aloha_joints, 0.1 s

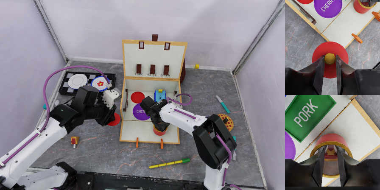R joints 43 111 76 -52 29 86, 297 -93 47, 36 -32 -88, -68 -73 -2, 27. L joints -26 64 56 -38 15 12, 253 140 194, 48 -53 -70, -70 -71 5, 21. Camera -83 -12 884, 55 3 -83, 8 -100 2
[-0.457, 1.125, 0.970, -0.656, 0.258, 0.203, 0.24, 0.746, 1.944, 1.333, -0.909, 0.504, 1.495, 0.31]

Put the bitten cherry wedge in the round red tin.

[-0.457, 1.125, 0.970, -0.656, 0.258, 0.203, 0.00, 0.746, 1.951, 1.336, -0.910, 0.504, 1.494, 0.00]
